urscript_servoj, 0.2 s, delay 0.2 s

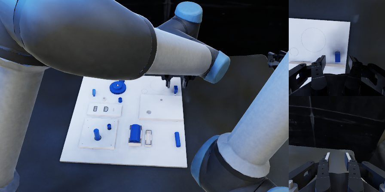R joints -239 -70 140 -209 -43 -39, 512 -493 172, 89 -6 -45, -2 -99 10, 30. L joints -230 -56 92 -125 -90 -45, 524 -163 55, 0 1 -100, -9 -100 -1, 48. Camera -101 42 717, 65 -9 -75, -12 -99 2
servoj([-4.1752, -1.2252, 2.4461, -3.6488, -0.7418, -0.6834]) # right
rq_move(165) # right
servoj([-4.0116, -0.9840, 1.6052, -2.1898, -1.5690, -0.7847]) # left
rq_move(110) # left

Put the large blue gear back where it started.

rq_move(164) # right
servoj([-4.0111, -0.9908, 1.6040, -2.1894, -1.5696, -0.7845]) # left
rq_move(111) # left
